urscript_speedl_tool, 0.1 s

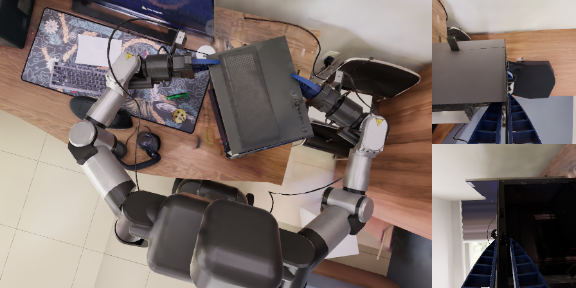R 259 708 257, -81 2 59, 0 100 -2, 19. L 3 703 305, 100 -1 7, -1 -100 0, 9. Camera 1076, 0 100 6, 100 0 0

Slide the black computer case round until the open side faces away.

speedl(in_tool([0.028, -0.003, 0.018, 0.00, 0.00, 0.00]), a=5) # right
rq_move(255) # right
speedl(in_tool([0.007, -0.005, 0.004, 0.00, 0.08, -0.02]), a=5) # left
rq_move(255) # left
